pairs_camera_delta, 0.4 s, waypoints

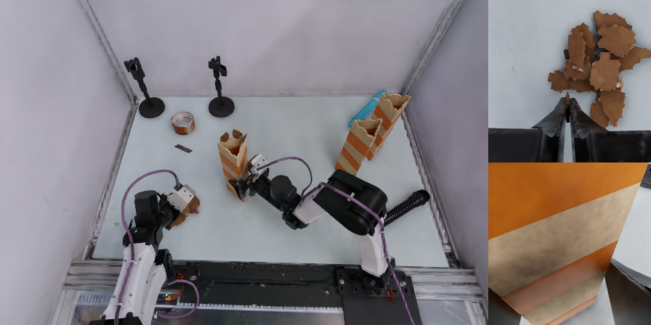R -15 37 999, -73 -54 42, 68 -63 37, 73. L -241 153 1001, 20 -27 94, 76 65 2, 2. Camera 963, -4 -53 -85

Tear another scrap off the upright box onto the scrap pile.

R: position x=+3 y=+8 z=+7 rotation rx=-1.0 ry=+1.6 rz=-1.0 grip=-6 | L: position x=+9 y=-4 z=+1 rotation rx=+1.0 ry=+3.0 rz=+0.9 grip=-2
